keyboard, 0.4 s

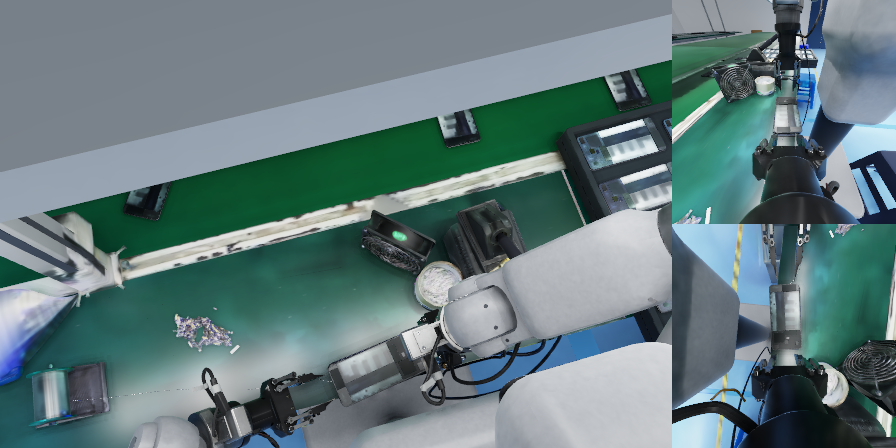R 161 1004 92, -8 100 -5, -37 2 93, 40. L -19 1010 23, 73 62 30, 38 0 -93, 42. Camera 1042, 0 95 30, 100 0 0

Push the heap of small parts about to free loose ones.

R> d8 r93 w56 k3 q3 j10 L> a50 r17 w17 k2 e7 j5 x1
